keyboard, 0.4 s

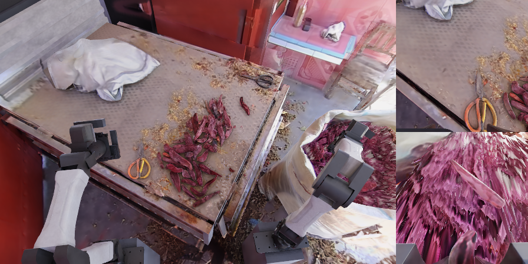R 586 907 497, 49 75 43, 64 3 -77, 34. L -357 756 429, -7 69 72, 99 -2 11, 73. Camera 971, -2 82 57, 100 3 0

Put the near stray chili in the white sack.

R> r1 z13
